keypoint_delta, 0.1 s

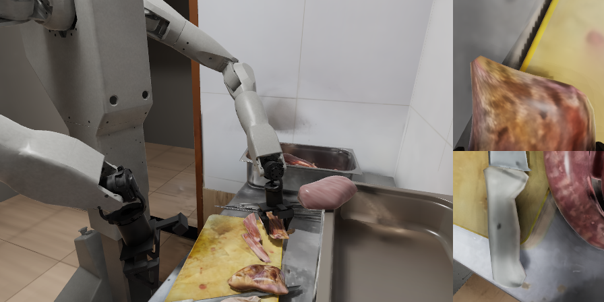R -160 456 494, 25 97 5, 18 1 -98, 89. L 172 581 810, 10 98 -19, -98 6 -20, 64. Base. Head 7 63. Camera 640, 0 34 94, 100 0 0

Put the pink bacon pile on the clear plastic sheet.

R500500500499500500499500500 L499500499499499502491502496 B500500500
